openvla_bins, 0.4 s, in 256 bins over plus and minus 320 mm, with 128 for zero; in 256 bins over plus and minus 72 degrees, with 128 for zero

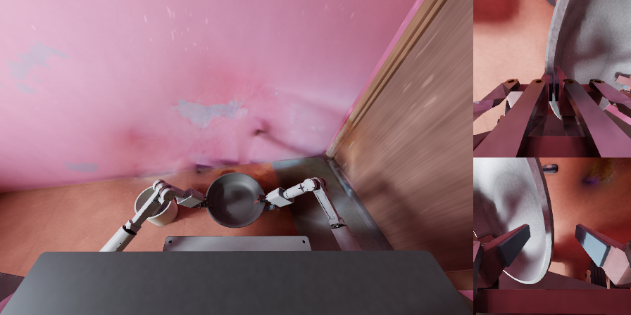R 129 254 841, -47 48 75, 85 48 22, 69. L -137 253 836, 47 47 75, 84 -49 -23, 3. Base. Camera 1085, -1 -64 -77

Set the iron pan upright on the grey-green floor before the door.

127 127 128 128 128 127 0 129 128 128 128 128 128 0 128 128 128
